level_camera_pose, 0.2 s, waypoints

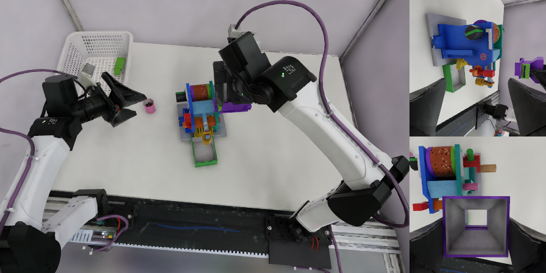R 88 540 409, -10 72 68, 99 2 11, 74. L -188 596 412, 63 39 67, 50 -87 3, 84. Camera 829, 1 89 46, 100 -1 0
R522635352490572568599502511074 L453649353563539567550413503084

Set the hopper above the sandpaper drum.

R516636356493572569599499511033 L453649353563539567550413503085
